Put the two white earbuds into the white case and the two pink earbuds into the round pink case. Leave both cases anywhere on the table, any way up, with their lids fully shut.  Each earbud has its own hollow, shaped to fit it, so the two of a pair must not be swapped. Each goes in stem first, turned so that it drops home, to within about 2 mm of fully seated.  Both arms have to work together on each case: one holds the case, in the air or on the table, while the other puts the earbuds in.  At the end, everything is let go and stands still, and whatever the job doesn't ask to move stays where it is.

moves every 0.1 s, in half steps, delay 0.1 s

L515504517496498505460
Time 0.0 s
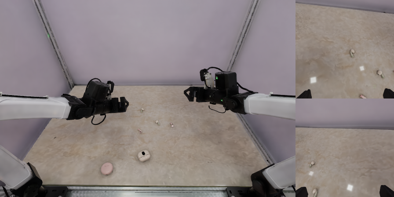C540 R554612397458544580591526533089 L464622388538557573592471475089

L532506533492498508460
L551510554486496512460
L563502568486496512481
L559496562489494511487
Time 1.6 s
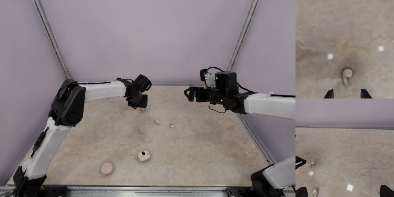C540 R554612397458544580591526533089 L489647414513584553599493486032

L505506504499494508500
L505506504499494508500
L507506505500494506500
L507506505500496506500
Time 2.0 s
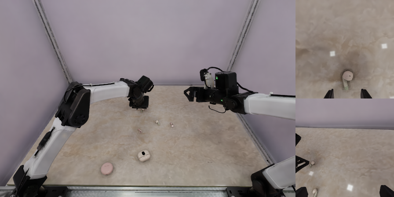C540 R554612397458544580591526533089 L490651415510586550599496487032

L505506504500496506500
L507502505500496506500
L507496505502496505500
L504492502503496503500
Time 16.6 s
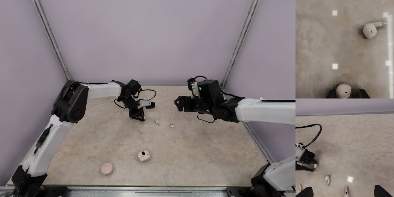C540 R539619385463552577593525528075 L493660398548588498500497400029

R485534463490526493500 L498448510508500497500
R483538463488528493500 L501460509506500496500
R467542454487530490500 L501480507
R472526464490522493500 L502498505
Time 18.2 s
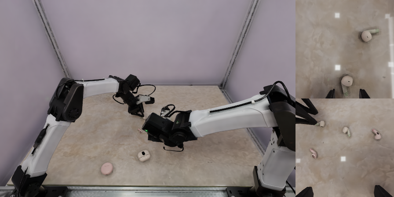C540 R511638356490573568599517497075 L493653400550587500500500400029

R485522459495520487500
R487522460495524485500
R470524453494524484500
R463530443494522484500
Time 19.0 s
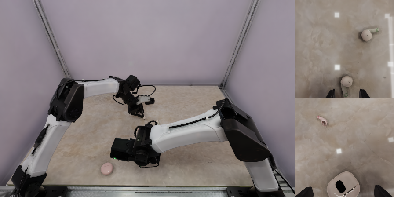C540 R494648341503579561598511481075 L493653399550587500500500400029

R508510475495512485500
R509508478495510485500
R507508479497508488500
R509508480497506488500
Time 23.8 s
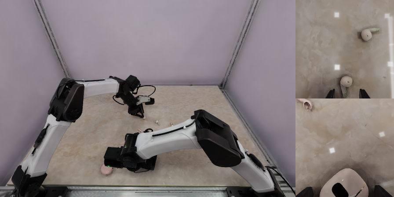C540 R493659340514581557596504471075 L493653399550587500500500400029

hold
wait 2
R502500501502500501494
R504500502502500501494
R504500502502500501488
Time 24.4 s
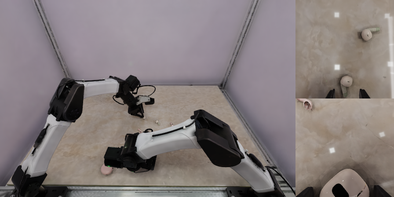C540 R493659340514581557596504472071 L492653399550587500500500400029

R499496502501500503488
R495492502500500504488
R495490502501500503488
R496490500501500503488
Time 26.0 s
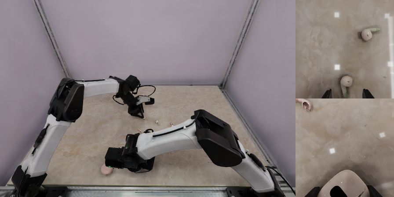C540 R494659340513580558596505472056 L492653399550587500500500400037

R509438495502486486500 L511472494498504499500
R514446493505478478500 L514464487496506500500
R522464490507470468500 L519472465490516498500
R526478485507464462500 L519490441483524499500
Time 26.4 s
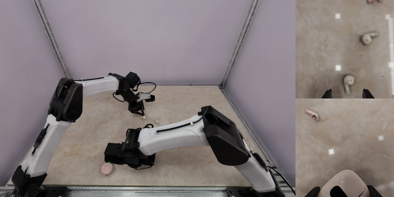C540 R495651341514579560597501476056 L494648401551586501500501400037

R530486480506460455500 L518514416477532499500
R535492478506458450500 L520524402472536499500
R535492480506458450500 L525526395471538496500
R536488482508458451500 L523526395469540496500
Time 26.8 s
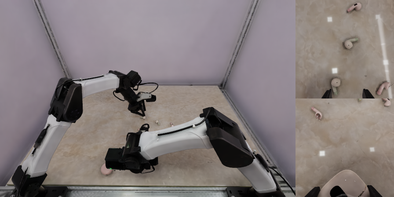C540 R498650339516575565599485493056 L495645393552585489488495401037

R533486484508458451500 L520524396468540493500
R530484485508458449500 L518526397468538493500
R530484486508458449500 L515530393465538492500
R530484486509460447500 L514534391462536493500
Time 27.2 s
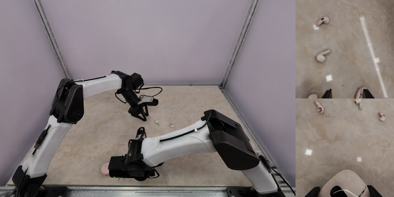C540 R502649337518569570593465511056 L498642382553581473472487405037

R531484487509460447500 L512532390460536492500
R530482486508460449500 L512528390461534490500
R530482486509460447500 L511520392459534489500
R527480488509462447500 L511512392458532487500
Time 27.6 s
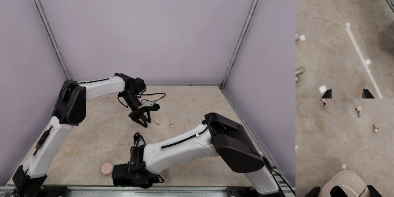C540 R506648335519562576580445525056 L500641370553573457456480412037

R524480489509462447500 L509510391456530486500
R527480488510462446500 L510506394456528486500
R527480488510462446500 L509500395454526485500
R524480489509464447500 L508500399454524485500
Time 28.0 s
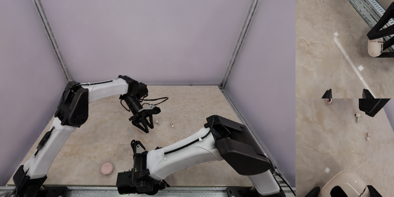C540 R509646334518555581560429535056 L502638359552562441443474422037

R517482490508474460500 L506508420460516492500
R517484492507476462500 L509510432466512494500
R514486493508480466500 L512514440469508496500
R517488492508480466500 L514518441470508498500
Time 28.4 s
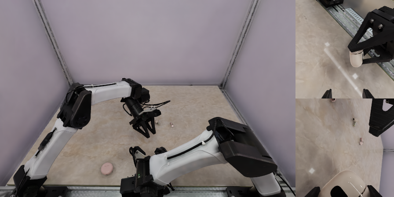C540 R511645333516550585542419540056 L503635350551551431434471430037

R514488493506482470500 L513524443471508501500
R512488492505486474500 L511532448474506504500
R509488493505488478500 L508538456475504507500
R509490493504490480500 L508540460477502508500
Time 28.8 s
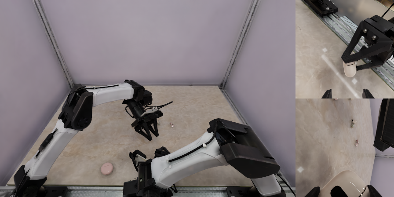C540 R513644333515547587530414541056 L506633346551546427431471434037

R509490493503490482500 L509544463479502509500
R510492491503490482500 L510548461481502509500
R509492493504492484500 L508546465481500509500
R508492492503492488500 L504546469480500511500
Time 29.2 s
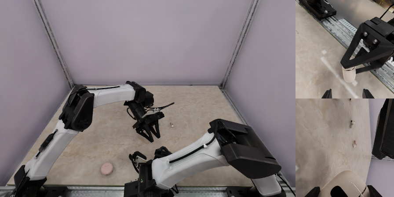C540 R513643333515545588524412541056 L507633343551544426429472435037

R507494494502494490500 L502540475482500512500
R507496494502496490500 L500534478483500510500
R502496494502498494500 L500534478483500510500
R502498494502498494500 L500534478483500510500
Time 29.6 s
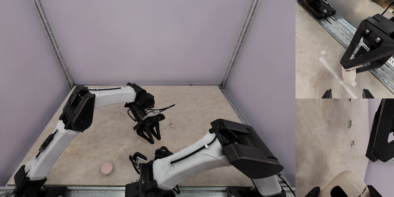C540 R514643332514544589521411541056 L508634342551543425429471435037

R502498496 L498532480485500511500
L496526483487500510500
L496514490492500508500
L497502497
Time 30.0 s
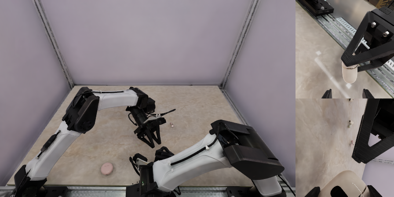C540 R514642332514543589518410540056 L508638340549540423430464438037

L498498499
R498504499 L498496499
R498504499 L497498501
R498504499 L498498499
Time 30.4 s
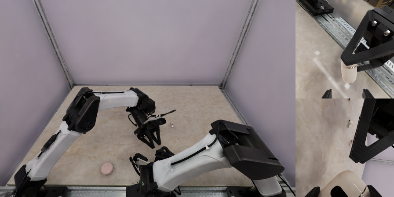C540 R514642332515543589518410540056 L508639340549540422431463438037

R498504499
R498504499
R498504499
R498504499 L505498493
R498504499 L511498485498502499500
L515502476
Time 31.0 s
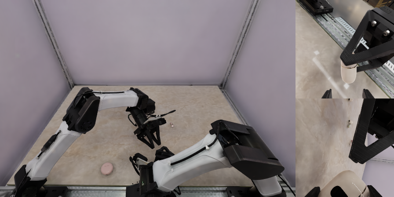C540 R514642332514543589519410540056 L508639339548540422431462438037

L520504474
L519506475500502496500
L520500484502502494500
L519496491504500491500
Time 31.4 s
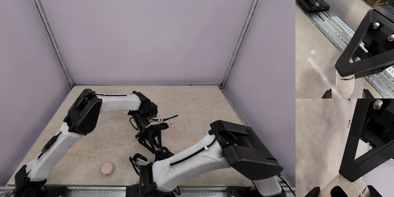C540 R514642332515543589518410540056 L509641335546539420431459440037

L518496493504500491500
L517498490503500493500
L517494490506500492500
L513492495506500492500
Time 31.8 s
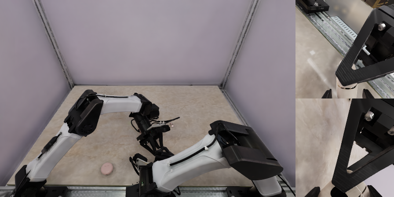C540 R514642332515543589518410540056 L511642333546539420431458441037

L512488498506498492500
L511480505507498490500
L510478507507498490500
L510472507507500490500
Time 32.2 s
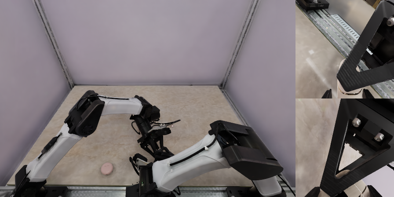C540 R514642332515543589518410540056 L511644332545539420432457441037

L508472506507500490500
L508472506507500490500
L509474504507500490500
L506478502503500493500
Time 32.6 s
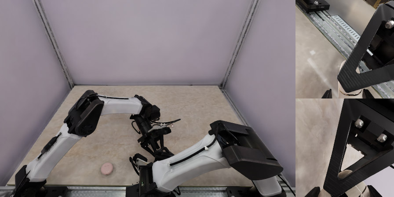C540 R514642332515543589518410540056 L512643332546539420431460440037

L504490502
hold
L498508499
L498508499
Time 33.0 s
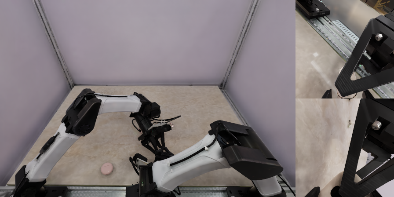C540 R514642332515543589518410540056 L512640332548539421430463439037

L498508499
L498508499
L498508499
L498508499
L500506500
L500508500
L500508500
L500508500
L500508500
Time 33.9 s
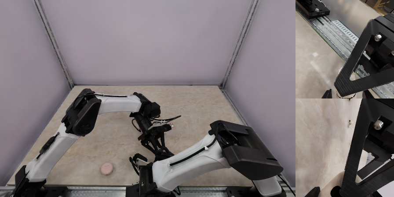C540 R514642332515543589518410540056 L512640332547539421430462439037

L500506500
L500504500
hold
hold
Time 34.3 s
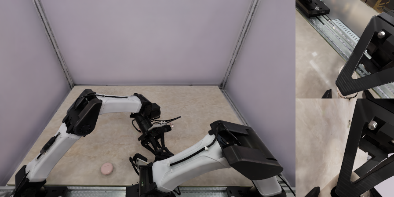C540 R514642332515543589518410540056 L512641332547538421430461440037

hold
L501502498501502498494
L499504497501502498494
L499504497500502500488
L499504497500502500488
L499504497500502500488
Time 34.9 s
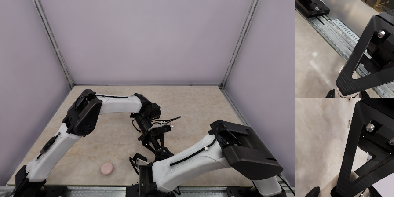C540 R514642332515543589518410540056 L512641332547538421430462440026

L499502497500502500488
L501504498500502500494
L501504498500500500494
L499502497500500500494
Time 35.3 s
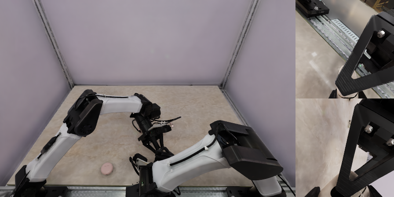C540 R514642332515543589519410540056 L512641332547538420430461440023

L501502498502500501504
hold
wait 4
R500500500500500500516
R500498500500500500516
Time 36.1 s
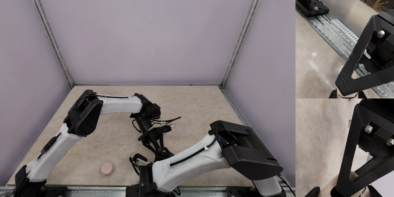C540 R514642332515543589519410540057 L512641332547538420429462440023

R499498502500500500513
L495498502
L493496506
L492496508
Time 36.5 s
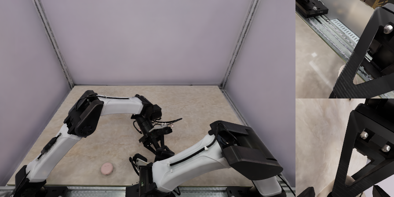C540 R514642332515543589519410540071 L513642331546538420429462441023

R498494490 L495494507
R496488479 L498494506
R496478459 L498492506
R502474444 L498492506
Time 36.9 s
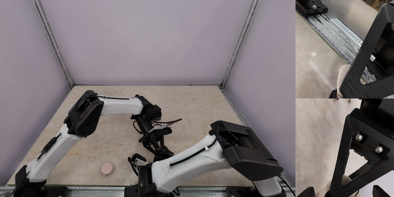C540 R512641330513543589520411540071 L513642331546538420429462441023

R512458442497498501500 L500480511505498493500
R523448445492498503500 L502468516510496487500
R538422455486496513500 L504446526516492477500
R542392463483492525500 L508428534525488467500
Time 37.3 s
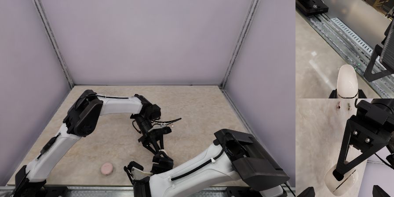C540 R510636322508543590520411541071 L512641331547539421429462440023

R548368468479490535500 L510412539531486459500
R552366470477486534500 L512408544535484454500
R547384476477482529500 L512408544537484453500
R543400481479480524500 L511410541535484452500
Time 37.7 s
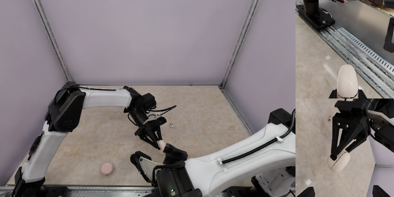C540 R513614317491550586538422550071 L510629335558540429429481432023

R528418501479478524500 L508410538535484452500
R509428515479478528500 L502406536535484452500
R492438534479476530500 L498402532536484450500
R476442546480476533500 L494398530536484450500
